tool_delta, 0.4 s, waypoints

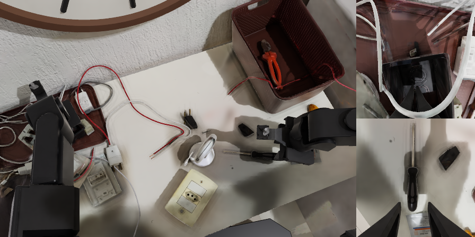R 246 778 241, -25 97 4, 11 -1 99, 39. L -300 804 309, -13 97 18, 85 2 53, 3. Base. Camera 834, 0 92 38, 100 0 0

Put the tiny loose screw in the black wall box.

R507496505501501499501 L504505498499500500497
